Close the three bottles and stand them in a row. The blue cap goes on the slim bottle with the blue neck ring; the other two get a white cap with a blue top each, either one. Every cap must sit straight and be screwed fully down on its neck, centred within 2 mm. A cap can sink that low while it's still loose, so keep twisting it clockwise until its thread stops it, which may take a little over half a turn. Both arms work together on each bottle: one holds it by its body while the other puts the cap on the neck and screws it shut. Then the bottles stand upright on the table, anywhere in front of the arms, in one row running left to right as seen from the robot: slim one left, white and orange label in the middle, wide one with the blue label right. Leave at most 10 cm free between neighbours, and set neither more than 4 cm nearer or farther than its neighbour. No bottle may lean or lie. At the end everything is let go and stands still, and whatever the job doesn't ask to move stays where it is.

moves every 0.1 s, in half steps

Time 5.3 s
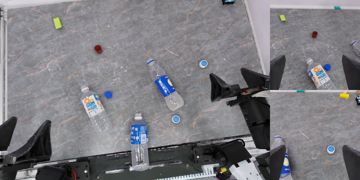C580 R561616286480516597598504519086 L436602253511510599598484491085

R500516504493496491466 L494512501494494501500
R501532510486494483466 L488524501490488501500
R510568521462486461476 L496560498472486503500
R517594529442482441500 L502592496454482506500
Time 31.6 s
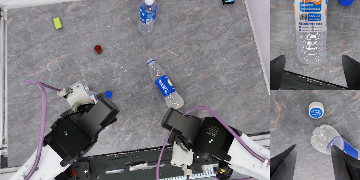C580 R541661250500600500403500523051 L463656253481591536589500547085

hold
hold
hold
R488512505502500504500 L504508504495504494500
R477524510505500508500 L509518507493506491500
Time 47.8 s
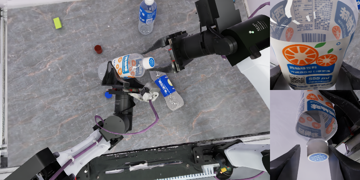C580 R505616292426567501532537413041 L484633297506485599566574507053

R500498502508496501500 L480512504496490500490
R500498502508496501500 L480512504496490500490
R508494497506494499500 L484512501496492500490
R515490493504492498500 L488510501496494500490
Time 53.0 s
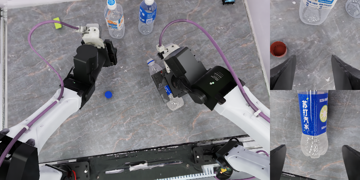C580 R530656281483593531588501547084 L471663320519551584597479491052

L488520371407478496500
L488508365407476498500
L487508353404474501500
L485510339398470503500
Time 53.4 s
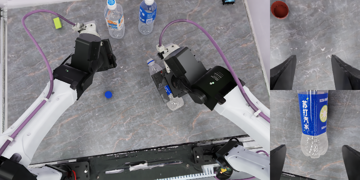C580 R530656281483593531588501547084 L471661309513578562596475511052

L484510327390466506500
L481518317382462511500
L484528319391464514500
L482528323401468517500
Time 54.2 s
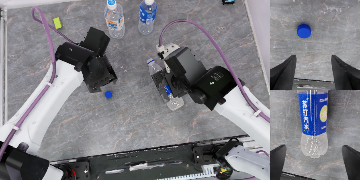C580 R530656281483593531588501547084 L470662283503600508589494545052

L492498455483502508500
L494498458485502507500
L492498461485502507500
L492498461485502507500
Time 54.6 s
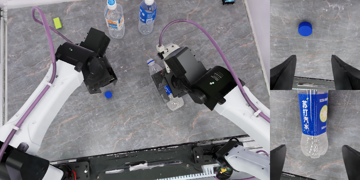C580 R530656281483593531588501547084 L470661281502600506589495545052

L493498463487502507500
L493498470489502507500
L494498480492502505500
L493500491
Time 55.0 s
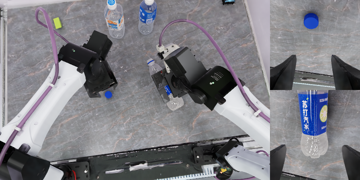C580 R530656281483593531588501547084 L470661277500600500590500544052

L496500498
hold
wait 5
R498510500496500498500 L501512512506500497500
R496518502492498497500 L504526522510500497500
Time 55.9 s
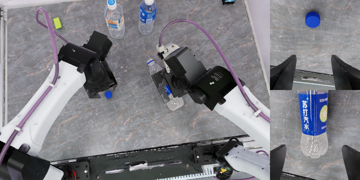C580 R530656281483593531588500547084 L470661277500600500590500544052

R491544513479498490500 L502566522510500495500
R484570526466498483500 L502606518508500497500
R481596534460498480500 L494622503500500500500
R481608536462498479500 L494618503498500500500
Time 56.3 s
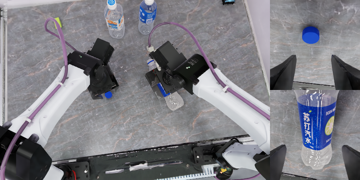C580 R528666282491598517588500548084 L470672277500600501590499544052

R492592527475500488500 L494582503500500500500
R496570522489500495500 L494550499500500500500
R498534518 L492526499
R499516516502502504500 L492518499
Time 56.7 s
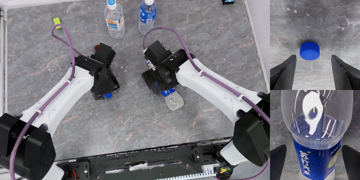C580 R527679284497600506587500549084 L470680278500600500590500544052

R505514510 L491516495
R507512505 L489516493
R507512507 L489516491
R507512505 L489516491
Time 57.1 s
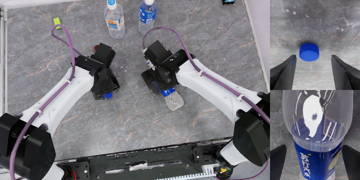C580 R527679284496600507587500549084 L470681278500600500590500544052

R509512505 L491514493
R509512505 L494508497
R509510505 L498504500
R506508501
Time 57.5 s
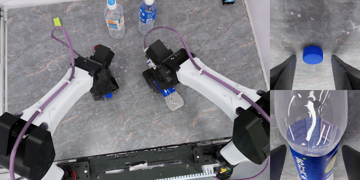C580 R528681285496600506588500548084 L469682277500600500590500544052

R502504500
hold
hold
hold
R498500500500498500460 L500500498500500500470
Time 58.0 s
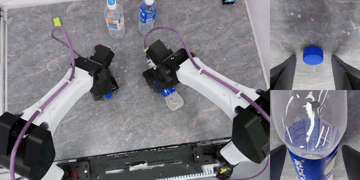C580 R528681285496600505588501548079 L469682277500600500590500544048

R498500500500500500460 L500500498500500500470
R500500500500500500460 L500500500500500500479
R500500500500500500484 L500498500500500500494
R500500500500500500486 L500498500500500500494
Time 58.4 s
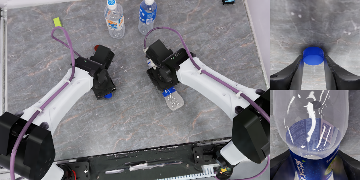C580 R528681285496600505588501548048 L469682277500600500590500544029

R500500500500500500486 L500498500500500500494
R498500500500500500486 L500498500500500500504
R502488498500500498490 L499484494496500500500
R504478498 L499468486494498501500
R501446512516496499490 L507422487495484490500
R495416531532492503490 L513378489496470478500
R474370551577482511490 L525314506500438454500
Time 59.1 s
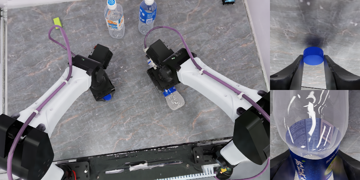C580 R528678286497599509587498549048 L469677275503600495587500550029

R452328571618470517490 L530266519504410431500
R438326564638466518490 L528242522494390414500
R430338565642468515490 L528242516481384405500
R439372564629480510490 L527256508465392401500
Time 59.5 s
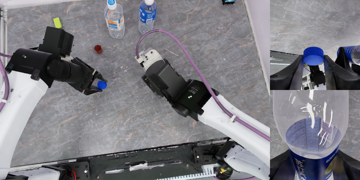C580 R520659289481579558576474560048 L470644281538592509546473585029

R449390559619488505490 L527266506455400400500
R457392552609496506490 L527286508460422413500
R458380548603498511490 L525302510469440426500
R462372542596502515490 L535352511483462447500
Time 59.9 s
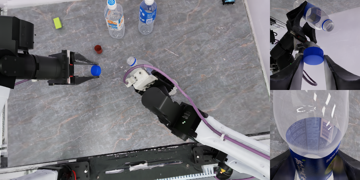C580 R514655293475549584567446551048 L472618285564575517499479598029

R467370537588504518490 L543400508491478463500
R471378531582506519490 L540444498496490476500
R474392524574506515490 L538462495501496484500
R476406518569506512490 L532466493505502488500
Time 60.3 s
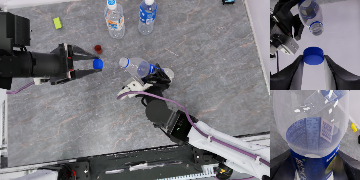C580 R510646297472521594566434535048 L474613287568571518489485598029

R477408514565508510490 L525468490505502489500
R477414512557506511490 L519468490507502489500
R481424508547506512490 L517468490507502489500
R486434505535506513490 L517468488507504489500
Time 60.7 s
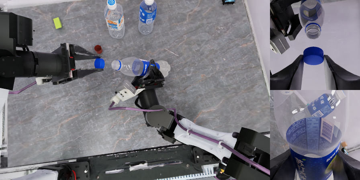C580 R505642300472500596562424518048 L475613287568571518489486598029

R486444501525504514490 L517468486507504491500
R490448499518504516490 L515470487507504491500
R490450499514502517490 L509476491505502493500
R492450499512502519490 L504488496
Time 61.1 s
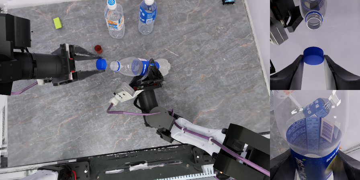C580 R505641300472493596561422512048 L477609285572567520490482598029

R490454499510502519490
R490458499508502517490 L500506504
R490460499508502517490 L498506504
R492466499507500515490 L498506502
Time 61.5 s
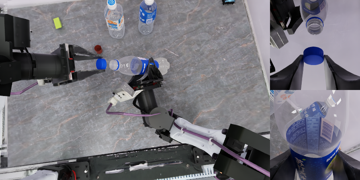C580 R504637300473490596565424510048 L478608285572566520489482598029

R496476500505500512490 L498506502
R500488500 L498506502
R500494500 L498506502
L498506502
